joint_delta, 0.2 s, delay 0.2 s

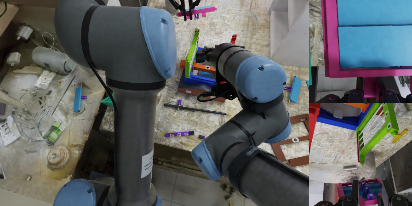R joints -41 -90 -136 2 70 -159, 512 -7 352, 70 29 -65, -35 94 5, 28. L joints -88 -137 -41 -124 79 -3, 651 90 341, -52 -21 -83, 16 -98 15, 15. Camera 91 7 885, 36 21 -91, 23 -96 -13

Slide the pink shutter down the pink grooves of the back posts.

R484494497542519459499 L500505498455478463485
